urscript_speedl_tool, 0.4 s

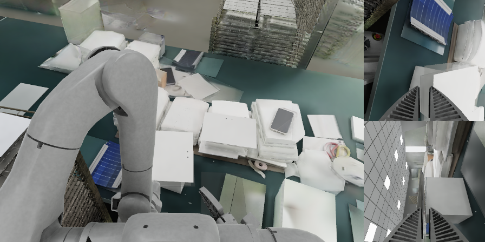R 102 853 430, -52 0 85, 1 100 1, 13. L -80 819 430, 1 74 67, 1 -67 74, 17. Camera 982, 2 74 67, 100 -3 0

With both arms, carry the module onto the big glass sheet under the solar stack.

speedl(in_tool([-0.002, 0.000, 0.016, 0.00, 0.00, 0.00]), a=5) # right
rq_move(229) # right
speedl(in_tool([-0.001, -0.002, 0.013, 0.00, 0.00, 0.00]), a=5) # left
rq_move(219) # left
